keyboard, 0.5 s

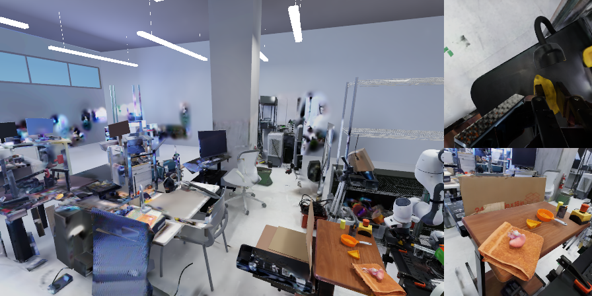R 1179 896 1188, 30 93 19, 55 -1 -83, 19. Camera 888, 0 22 98, 100 0 0

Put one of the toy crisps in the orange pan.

> a27 r23 s16 x19
